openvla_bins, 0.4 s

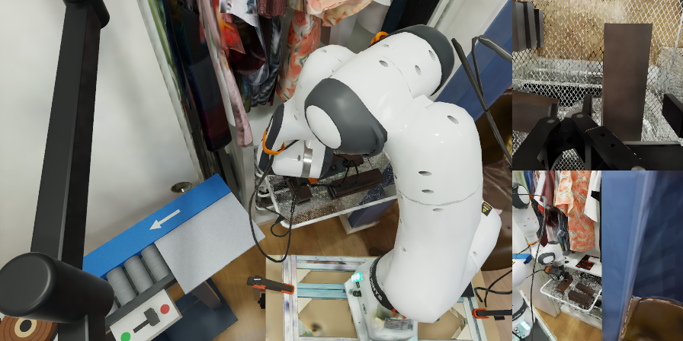R 143 18 1138, 0 46 89, -94 31 -16, 68. Camera 968, 0 -45 -89

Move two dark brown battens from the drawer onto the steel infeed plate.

128 129 128 128 128 128 195
